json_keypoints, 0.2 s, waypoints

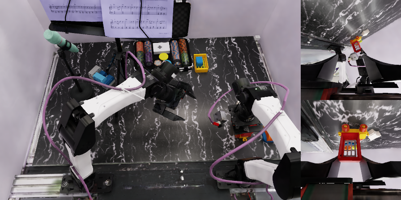R 190 -353 130, 7 -21 -98, 100 5 6, 63. L 236 -96 185, 6 -54 -84, 80 -48 37, 91. Camera -176 22 945, 51 2 -86, -2 -100 -4
{"right": {"points": [181.1, -328.0, 246.7, 148.3, -354.8, 126.9, 231.4, -350.9, 132.3]}, "left": {"points": [228.5, -31.7, 285.8, 280.3, -122.8, 205.1, 191.7, -69.2, 164.4]}}

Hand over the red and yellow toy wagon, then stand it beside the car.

{"right": {"points": [177.2, -329.7, 233.0, 156.7, -358.1, 116.3, 199.5, -356.3, 116.2]}, "left": {"points": [228.6, -31.7, 285.9, 280.6, -123.0, 205.3, 191.7, -69.3, 164.5]}}
